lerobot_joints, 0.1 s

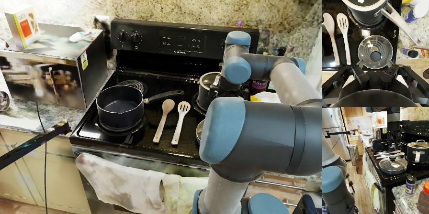R joints -180 -103 114 -101 -90 0, 389 135 160, 0 0 -100, 0 -100 0, 80. Camera -450 209 806, 77 16 -62, 21 -98 0
{"j1.pos": -180.0, "j2.pos": -103.0, "j3.pos": 114.5, "j4.pos": -101.5, "j5.pos": -89.9, "j6.pos": 0.2, "grip.pos": 94}

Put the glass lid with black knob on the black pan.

{"j1.pos": -179.8, "j2.pos": -101.2, "j3.pos": 119.7, "j4.pos": -108.4, "j5.pos": -89.9, "j6.pos": 0.3, "grip.pos": 94}
